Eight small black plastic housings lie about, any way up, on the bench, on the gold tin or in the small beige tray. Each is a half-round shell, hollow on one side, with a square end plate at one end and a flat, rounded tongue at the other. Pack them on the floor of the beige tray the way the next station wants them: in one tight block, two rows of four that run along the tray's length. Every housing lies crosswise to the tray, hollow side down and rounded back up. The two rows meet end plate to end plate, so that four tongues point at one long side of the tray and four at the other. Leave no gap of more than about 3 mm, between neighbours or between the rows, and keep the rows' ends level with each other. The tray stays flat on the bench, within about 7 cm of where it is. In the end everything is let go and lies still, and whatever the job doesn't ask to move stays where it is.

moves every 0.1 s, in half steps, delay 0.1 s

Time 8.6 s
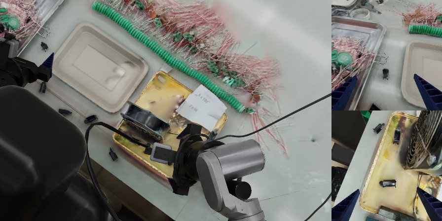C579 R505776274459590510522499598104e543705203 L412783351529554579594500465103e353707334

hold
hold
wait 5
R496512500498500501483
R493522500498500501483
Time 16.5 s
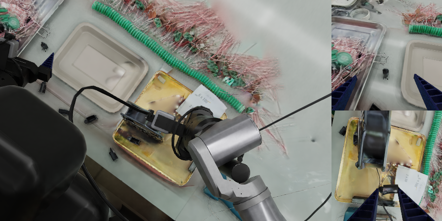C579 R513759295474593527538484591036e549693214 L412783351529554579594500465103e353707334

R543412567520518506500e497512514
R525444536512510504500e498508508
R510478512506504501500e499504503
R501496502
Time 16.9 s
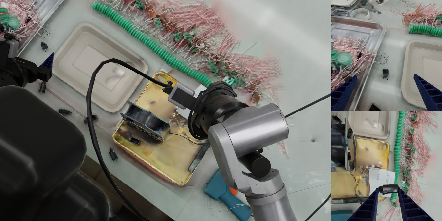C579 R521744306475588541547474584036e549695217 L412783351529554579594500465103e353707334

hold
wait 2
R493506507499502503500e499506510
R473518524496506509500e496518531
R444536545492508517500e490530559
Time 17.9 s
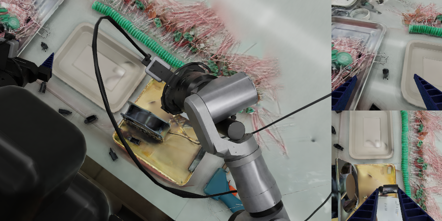C579 R496758322464587534559493581036e541704240 L412783351529554579594500465103e353707334

R347580543477500501500e431514630
R361578527479498490500e423502621
R382572516485498484500e420494605
R410560508490496480500e427488582
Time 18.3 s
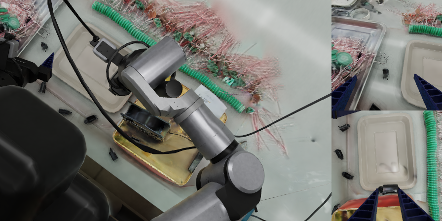C579 R466773328467592521560503580036e528707263 L412783351529554579594500465103e353707334

R440546503493496481500e441488559
R468528502497498488500e463492535
R491512501e487496513
R503504501
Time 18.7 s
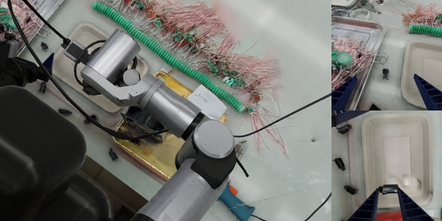C579 R458780328475595518558500581036e519706272 L412783351529554579594500465103e353707334

hold
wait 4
R501512502
R501524502
R499532498
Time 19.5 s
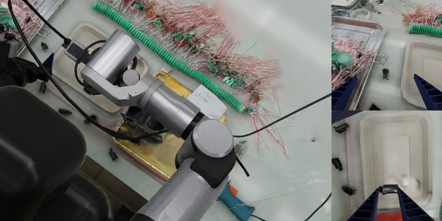C579 R458782329475595519558499581036e519705273 L412783351529554579594500465103e353707334

R498532497e499492506
R498532497e500490507
R506524498
R503524498
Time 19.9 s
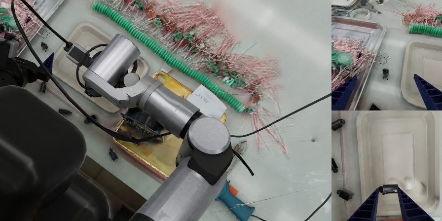C579 R458787329475595518558500581036e518706273 L412783351529554579594500465103e353707334

R499528498
R498532497
R498528497
R498526497
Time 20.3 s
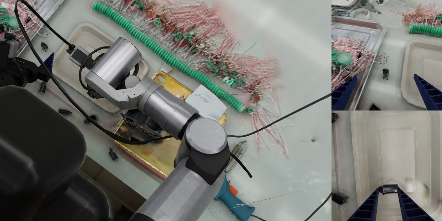C579 R459792329475595518558500581036e517708272 L412783351529554579594500465103e353707334

R498524497
R498520497
R498516497
R498514497
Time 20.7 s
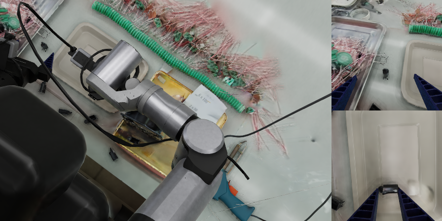C579 R459796329475595518558500581036e516709272 L412783351529554579594500465103e353707334

R498510497e498496504
R496506498e499492506
R500502500500500500514
R499500498500500500508
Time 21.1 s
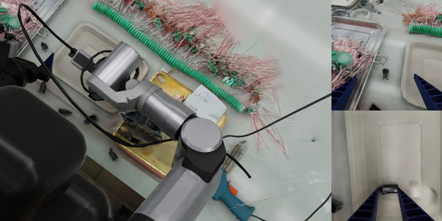C579 R458798329475595518558500581040e516709272 L412783351529554579594500465103e353707334

R499494498
R499488498
R500478500
R498470501
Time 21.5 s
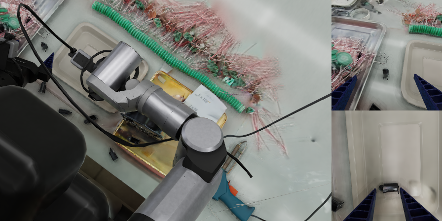C579 R458796329475595518558500581044e516708273 L412783351529554579594500465103e353707334

R498468501500500500483
R499468498500500500483
R499480498500500500490
R498492501
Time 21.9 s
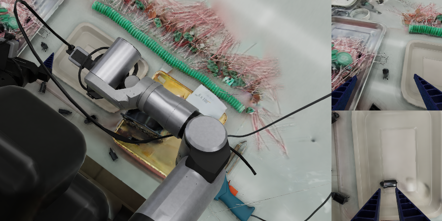C579 R458790329475595518558499581027e518706273 L412783351529554579594500465103e353707334

hold
hold
R493484500502502506500e510498494
R481442503507506522500e534494478
R474394507512510537500e560488457
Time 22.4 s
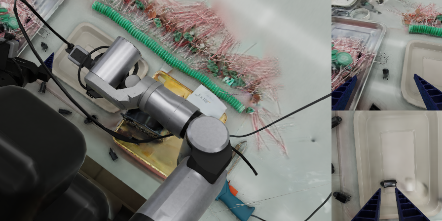C579 R457786329470593521560502580027e521704271 L412783351529554579594500465103e353707334

R475364506517512541500e570482446
R484366501518510536500e563482446
R491404494515504524500e542488459
R497458495506500510500e519496481
